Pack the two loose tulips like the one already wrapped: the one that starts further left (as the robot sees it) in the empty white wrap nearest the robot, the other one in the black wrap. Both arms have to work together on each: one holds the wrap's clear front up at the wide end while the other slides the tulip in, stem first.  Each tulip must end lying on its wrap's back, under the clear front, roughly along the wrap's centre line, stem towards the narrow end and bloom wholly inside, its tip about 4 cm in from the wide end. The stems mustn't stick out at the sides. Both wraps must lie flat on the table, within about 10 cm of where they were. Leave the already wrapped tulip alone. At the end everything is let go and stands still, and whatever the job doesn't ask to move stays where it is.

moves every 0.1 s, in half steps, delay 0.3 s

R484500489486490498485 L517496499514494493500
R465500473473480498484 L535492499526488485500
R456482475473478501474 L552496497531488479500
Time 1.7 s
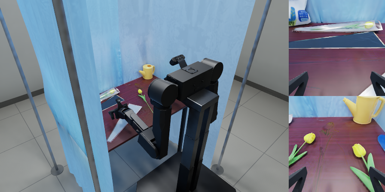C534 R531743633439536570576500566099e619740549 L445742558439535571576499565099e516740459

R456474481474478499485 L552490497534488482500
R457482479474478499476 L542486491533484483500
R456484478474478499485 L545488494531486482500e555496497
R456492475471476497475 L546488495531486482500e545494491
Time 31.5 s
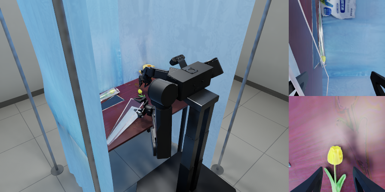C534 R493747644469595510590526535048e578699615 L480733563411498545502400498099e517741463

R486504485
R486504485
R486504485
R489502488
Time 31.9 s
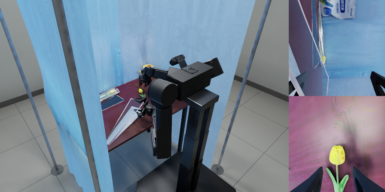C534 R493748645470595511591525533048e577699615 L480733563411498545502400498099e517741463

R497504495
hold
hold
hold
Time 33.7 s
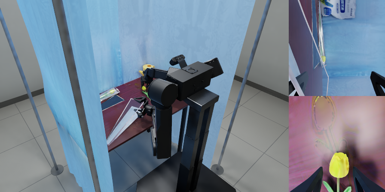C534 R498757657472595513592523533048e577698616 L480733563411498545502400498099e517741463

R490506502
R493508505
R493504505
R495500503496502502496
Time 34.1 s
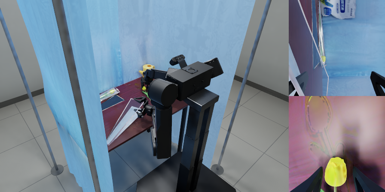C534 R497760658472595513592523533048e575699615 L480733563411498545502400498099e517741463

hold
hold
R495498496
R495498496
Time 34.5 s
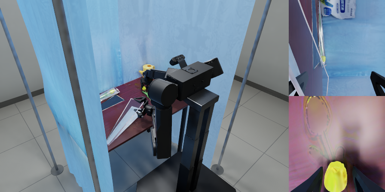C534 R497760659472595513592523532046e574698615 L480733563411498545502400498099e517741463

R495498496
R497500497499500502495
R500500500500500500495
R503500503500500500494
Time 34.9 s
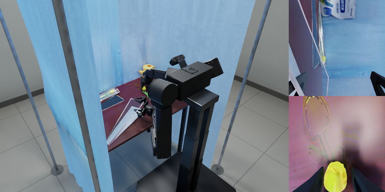C534 R496760658472595512592524532044e574698615 L480733563411498545502400498099e517741463

R503500503500500500494
R503500503500500500494
R503500503500500500494
R503500503500500500494
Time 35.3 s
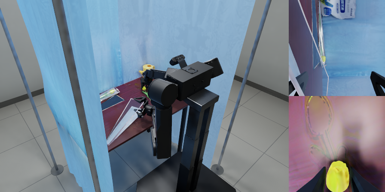C534 R496760658471595512592524532036e574698615 L480733563411498545502400498099e517741463

R503500503500500500494
R503500503500500500494
R503500503501502498495
R502500501500502500495
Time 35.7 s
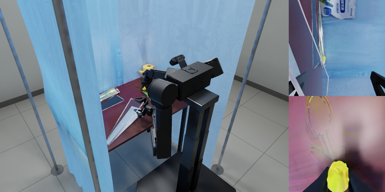C534 R496760658471595512592524532028e574698615 L480733563411498545502400498099e517741463

R502500501500500500507
hold
hold
hold
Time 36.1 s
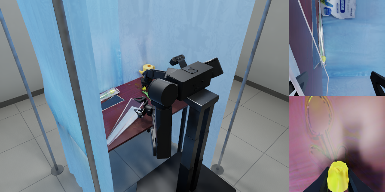C534 R496760658471595512592524532027e574698615 L480733563411498545502400498099e517741463

R501486498
R503472497
R500458497
R506456502504496501500
R515450505505504504500
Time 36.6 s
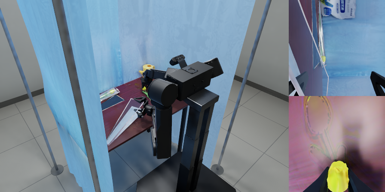C534 R496759657471595511592524531027e574698615 L480733563411498545502400498099e517741463

R517440504505512507500
R510458501505506507500
R504484501
R507506498
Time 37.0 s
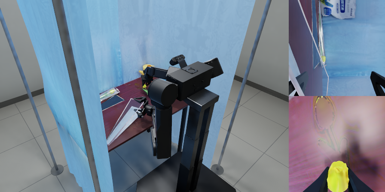C534 R497751656470595511593526528027e577697616 L480733563411498545502400498099e517741463

R510508501
R510508501
R510508501
R510506501
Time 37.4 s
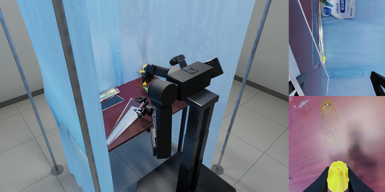C534 R497747656468594513592528527027e579697617 L480733563411498545502400498099e517741463

R506504502
hold
hold
R498500499502502501500e501502498
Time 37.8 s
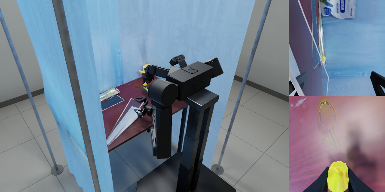C534 R498748656468594513592528527027e580698617 L480733563411498545502400498099e517741463

R494500495501508508500e504510495
R488498490498514517500e510522488
R489498485498520524500e518534482
R490496484499528528500e522542477
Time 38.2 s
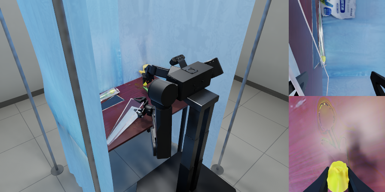C534 R497747657467593515592529525027e581699616 L480733563411498545502400498099e517741463

R496492480499532528500e525548471
R505488478497534529500e526550467
R515488479496538526500e528550464
R528490479497538521500e531550461
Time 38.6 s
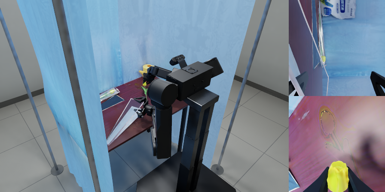C534 R498747656456586524590544506027e585706613 L480733563411498545502400498099e517741463

R537490479497536519500e529548459
R544492477497534513500e529544459
R544494477496528507500e524536463
R535492477496522507500e517530467
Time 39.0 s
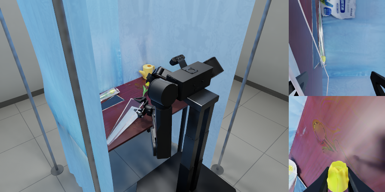C534 R507747655454580538581555480027e592715606 L480733563411498545502400498099e517741463

R524492481498516506500e512524474
R508496481496508505500e503516481
R492498482e496508489
R485498487
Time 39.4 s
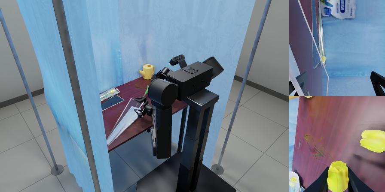C534 R518747653461580545574557465027e597720601 L480733563411498545502400498099e517741463

R483500486
R486500485
R485500487
R483500486
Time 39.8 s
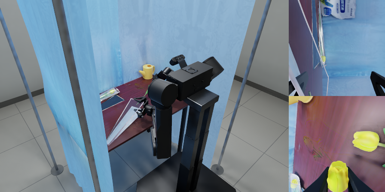C534 R519746653461580546574557463027e598721600 L480733563411498545502400498099e517741463

R488500490
R492500493
hold
hold
R488520480503500500500
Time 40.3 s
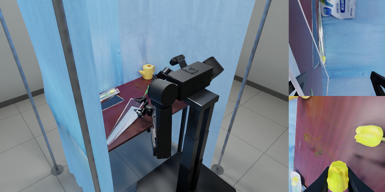C534 R517746651460580544573557463027e597722599 L480733563411498545502400498099e517741463

R480542462504500498500
R479548453
R480532449
R475508449
R462506431
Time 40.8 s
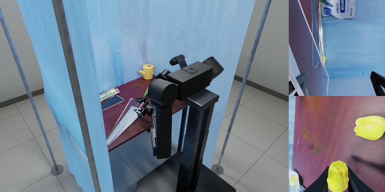C534 R514752645459580544573558463027e595725594 L480733563411498545502400498099e517741463

R470506446
R476504451
R476502451
R462502428
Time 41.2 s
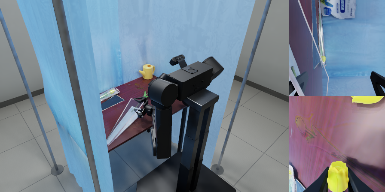C534 R509753637460580545573558463027e590729587 L480733563411498545502400498099e517741463

R470504443
R475502449
R476502451501500498500
R462506425
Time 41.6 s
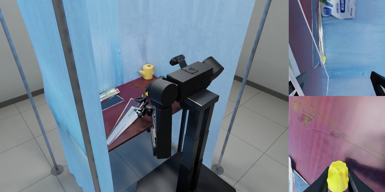C534 R504754626460580545573558463027e585732580 L480733563411498545502400498099e517741463

R472504444
R478504452
R483504462
R475506449
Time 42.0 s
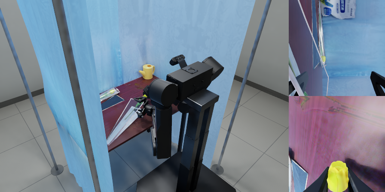C534 R499754616459580544573557463027e580735572 L480733563411498545502400498099e517741463

R478506455
R486504470500500500500
R490510478
R493514484500498500500e504502498
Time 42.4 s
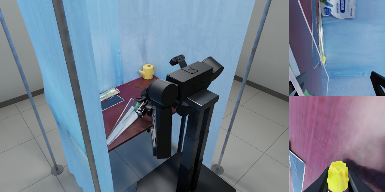C534 R495755608460580544573557462027e577736566 L480733563411498545502400498099e517741463

R498514490e509500508
R502518494500498497500
R507522501
R507526498
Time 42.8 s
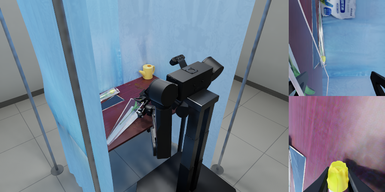C534 R491755602457580543572559462027e575736562 L480733563411498545502400498099e517741463

R507522498498500496514
R507514501
R506508502
R506508502500500497494
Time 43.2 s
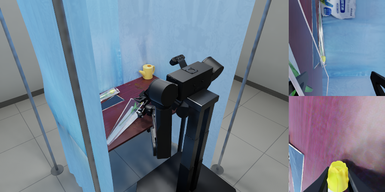C534 R491757602458580543572559462029e575736562 L480733563411498545502400498099e517741463

R506508502500500497495
R506508502500500497494
R505508504
R502506501
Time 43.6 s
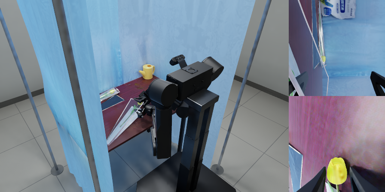C534 R491757602458580543572558462036e576737562 L480733563411498545502400498099e517741463

R502504501
Re505500510
hold
R504498511504500498510
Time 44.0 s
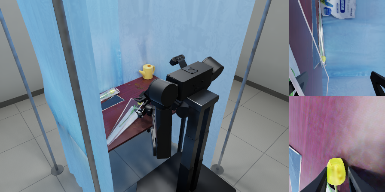C534 R491758602458580543572558462032e576737562 L480733563411498545502400498099e517741463

R500494513504500498510
R495494506502498501506
R495494503
R497496503
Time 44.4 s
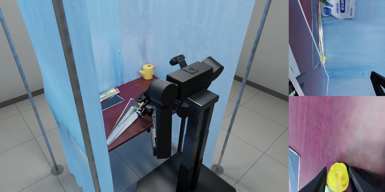C534 R492759602459581543572557461040e576737562 L480733563411498545502400498099e517741463

R497496503
R499496504
R499496504
R499496504
R497496503
R497496500
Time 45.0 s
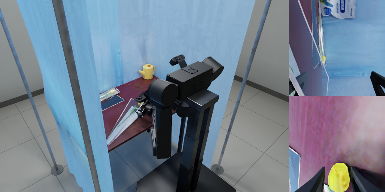C534 R491759602458581542573557462041e576736563 L480733563411498545502400498099e517741463

R497496500
R497496500
hold
hold
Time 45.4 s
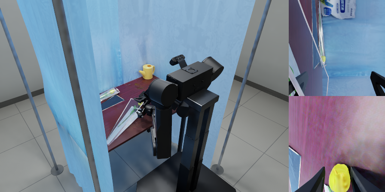C534 R491758602458580542572558462041e577736564 L480733563411498545502400498099e517741463

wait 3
R517480504
R536460510
R534452513507496504506
R523458504512490508506
R513474488516478509500
R511484481519470508500
R515498476519470506500
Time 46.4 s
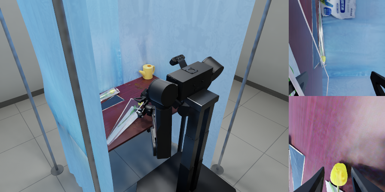C534 R496752604457579543573558465044e580736567 L480733563411498545502400498099e517741463

R515504476516474503500
R511506472511478502500e544490532
R508504475510480503500
R507502482511482502500
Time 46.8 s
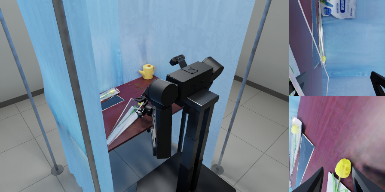C534 R497747602445570545574566488045e589735576 L480733563411498545502400498099e517741463

R507498482513482503500
R503496484510486503500
R507498495506494500500
hold
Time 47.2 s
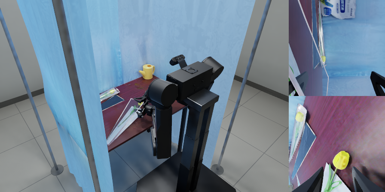C534 R497748597437566541573568503045e596733582 L480733563411498545502400498099e517741463

R500496500
R500496500
R500496500
R500498500
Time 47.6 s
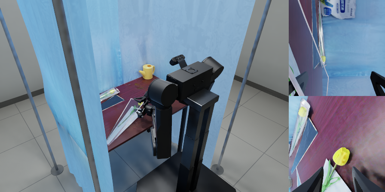C534 R498748596435564540572568508045e598732584 L480733563411498545502400498099e517741463

hold
R500498503e502500501
R497494510505500504500e502500501
R489488522509502508500e502498504
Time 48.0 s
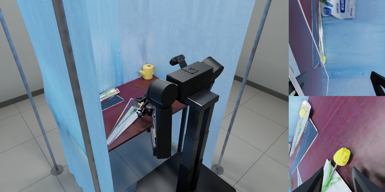C534 R498747596434564540572569509045e598732584 L480733563411498545502400498099e517741463

R487488534511504509500e502496507
R484484547515506510500e499494510
R482478561521506513500e500494513
R480472567524506515500e500492513
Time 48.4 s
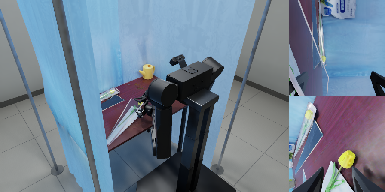C534 R496745598431559542569572511045e598732584 L480733563411498545502400498099e517741463

R481468568524506515500e500492516
R480462572531506516500e500490516
R479454574534502519500e498490517
R480454570535500517500e500490518
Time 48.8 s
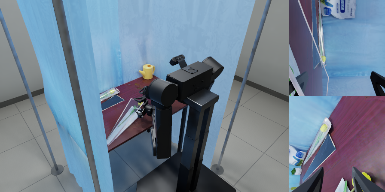C534 R491738607426543552560577522045e598731586 L480733563411498545502400498099e517741463

R484454565538500514500e500488518
R482450555541496514500e499488520
R481452547542492512500e500488518
R483458538543488511500e502486520
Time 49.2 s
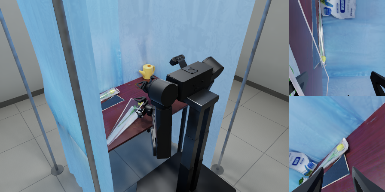C534 R485725619420515558547577544045e598729589 L480733563411498545502400498099e517741463

R484466528543486508500e502486520
R486476520544482504500e500486521
R484488510544480501500e500486521
R486502504542478497500e500484521
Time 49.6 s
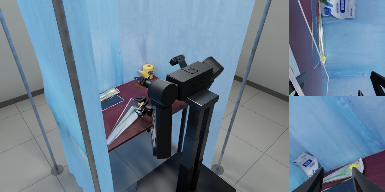C534 R480712623414486549531562572045e597726593 L480733563411498545502400498099e517741463

R488514495541474493500e500484521
R494528492539474488500e502486520
R498542490537474484500e502486520
R503554490531472482500e500486518
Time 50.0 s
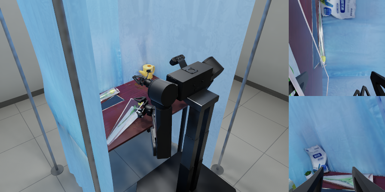C534 R475708618406471519510530595045e597723597 L480733563411498545502400498099e517741463

R511562491528470479500e500484518
R517570496526472475500e500484518
R523576498522472474500e501484517
R531576500519474474500e500486516
